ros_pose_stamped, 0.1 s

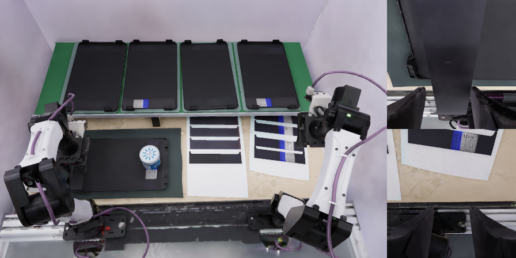R 178 -370 224, 42 -1 -91, -3 -100 0, 40. L 187 372 77, 2 1 -100, -3 -100 -1, 50. Camera -180 19 963, 49 -6 -87, -6 -100 3
right_pose: {position: {x: 0.1776, y: -0.3701, z: 0.2237}, orientation: {x: 0.976, y: -0.014, z: 0.216, w: 0.004}}
right_gripper: {position: 0.0402}
left_pose: {position: {x: 0.1867, y: 0.3720, z: 0.0768}, orientation: {x: -1.000, y: 0.013, z: -0.008, w: 0.007}}
left_gripper: {position: 0.0501}

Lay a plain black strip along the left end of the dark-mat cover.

right_pose: {position: {x: 0.1775, y: -0.3700, z: 0.2237}, orientation: {x: 0.976, y: -0.014, z: 0.217, w: 0.004}}
right_gripper: {position: 0.0397}
left_pose: {position: {x: 0.1836, y: 0.3738, z: 0.0649}, orientation: {x: -1.000, y: 0.014, z: 0.000, w: -0.001}}
left_gripper: {position: 0.0442}
